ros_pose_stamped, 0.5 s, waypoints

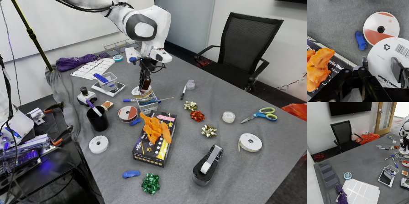R 540 -220 158, -36 3 -93, 42 90 -14, 42. Camera 255 -751 616, 41 63 -66, 81 -59 -5
pose: {position: {x: 0.5396, y: -0.2195, z: 0.1584}, orientation: {x: -0.226, y: -0.956, z: 0.028, w: 0.184}}
gripper: {position: 0.0420}

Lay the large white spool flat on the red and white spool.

pose: {position: {x: 0.4481, y: -0.1885, z: 0.1406}, orientation: {x: -0.345, y: -0.905, z: -0.107, w: 0.226}}
gripper: {position: 0.0312}
